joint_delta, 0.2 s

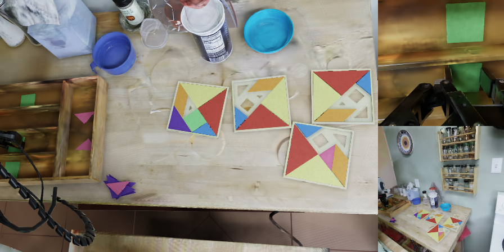R joints 45 27 8 -119 -8 146 59, 347 473 21, 0 0 -100, 2 100 0, 41. Camera 144 -205 856, 28 24 -93, 7 -97 -23

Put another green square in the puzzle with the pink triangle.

R499497501498501497499493
